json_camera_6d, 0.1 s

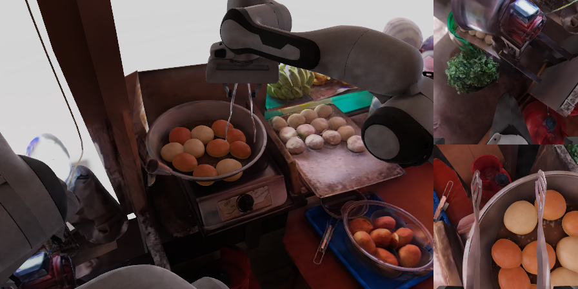R 71 -145 1068, 1 85 53, -100 -2 5, 57. L -307 195 640, 1 74 68, 50 -59 64, 78. Camera 983, 0 -74 -67
{"right": {"position": [0.071, -0.145, 1.068], "rotation": [-0.056, 0.529, -0.847, -0.998, -0.020, 0.053], "gripper": 0.057}, "left": {"position": [-0.307, 0.195, 0.640], "rotation": [-0.868, -0.333, 0.370, 0.497, -0.588, 0.638], "gripper": 0.078}}

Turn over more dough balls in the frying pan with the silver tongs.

{"right": {"position": [0.090, -0.158, 1.051], "rotation": [-0.307, 0.451, -0.838, -0.952, -0.147, 0.270], "gripper": 0.056}, "left": {"position": [-0.307, 0.195, 0.640], "rotation": [-0.868, -0.332, 0.369, 0.497, -0.588, 0.638], "gripper": 0.078}}
